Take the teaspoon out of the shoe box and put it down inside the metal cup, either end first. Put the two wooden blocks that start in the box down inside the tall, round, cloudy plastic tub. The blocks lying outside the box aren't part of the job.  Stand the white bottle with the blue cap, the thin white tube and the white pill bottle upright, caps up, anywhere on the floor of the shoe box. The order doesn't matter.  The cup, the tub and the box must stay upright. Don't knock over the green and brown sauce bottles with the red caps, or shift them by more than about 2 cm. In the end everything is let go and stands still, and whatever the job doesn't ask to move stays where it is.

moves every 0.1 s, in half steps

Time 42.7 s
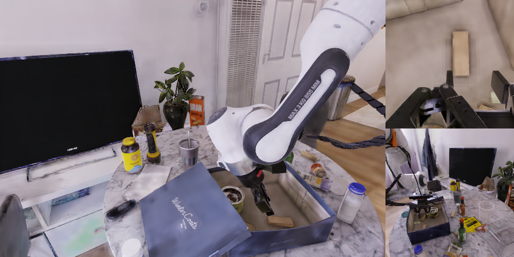C526 R558629365550586493487499401050e605485350

R498506501
hold
hold
hold
hold
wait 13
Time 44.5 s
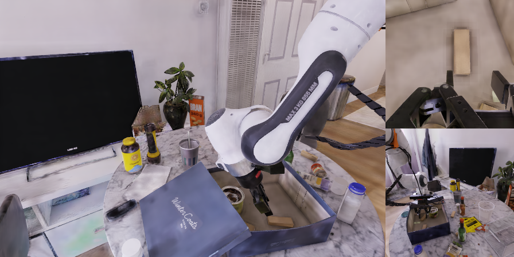C526 R557630365550586493487499401050e605486351

R503500496
R503500496
R503510501
R500518504
R502540508501498502500
R504558507
R508570503
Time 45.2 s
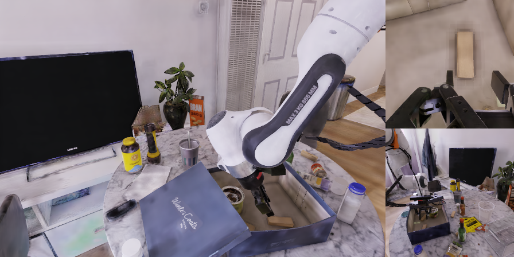C526 R559632366551586494488500401050e604487351

R511574499
R508566498
R506558499
R502548499
R499544498
